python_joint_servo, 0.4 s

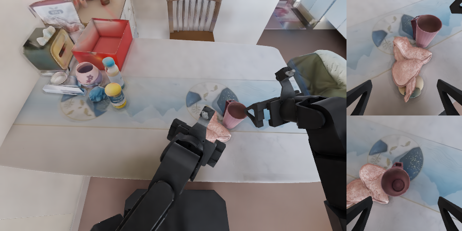R joints 1 28 1 -120 -32 3 75, 483 -249 178, 61 22 -77, 34 -94 0, 99. L joints -8 2 -43 118 -12 8 -66, 401 -55 151, 64 -37 -67, -50 -86 0, 99. Torso joints 53. Base. Camera 218 24 573, 50 0 -86, 1 -100 1
right.servo_j([0.022, 0.485, 0.021, -2.102, -0.562, 0.061, 1.306])
right.gripper.move(0.099)
left.servo_j([-0.141, 0.040, -0.746, 2.061, -0.202, 0.141, -1.145])
left.gripper.move(0.099)
torso.move(0.053)
base.move(0.000, 0.000, 0.000)

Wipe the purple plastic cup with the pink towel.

right.servo_j([-0.043, 0.487, 0.086, -1.988, -0.594, 0.035, 1.323])
right.gripper.move(0.062)
left.servo_j([-0.129, 0.063, -0.751, 1.951, -0.205, 0.198, -1.158])
